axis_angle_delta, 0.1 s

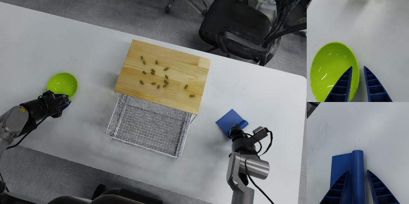R 476 -363 20, 64 -9 -76, -55 -75 -37, 41. L 391 454 43, 60 -24 -76, -71 -60 -37, 24. Camera 185 -32 1054, 29 8 -95, 27 -96 0

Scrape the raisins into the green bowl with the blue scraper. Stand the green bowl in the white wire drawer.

right position: -0.1 0.1 -0.1; rotation: -0.95 0.05 0.30 0.1; gripper: 0.0
left position: -0.1 0.0 -0.2; rotation: -0.19 0.97 0.15 0.5; gripper: 0.0
